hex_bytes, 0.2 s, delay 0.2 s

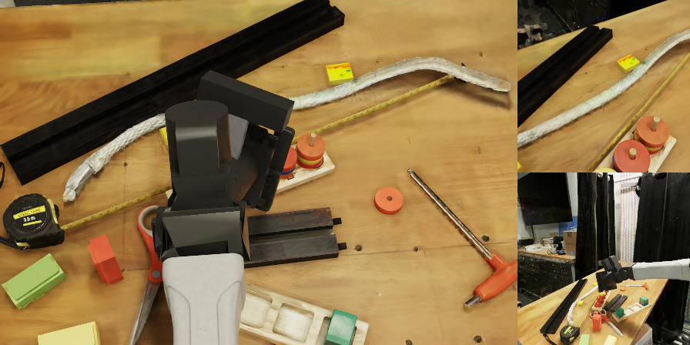R -11 707 449, 31 49 82, 92 6 -38, 48. Camera 777, 0 85 53, 100 0 0

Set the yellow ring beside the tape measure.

7C47FD8328027DE7E6585
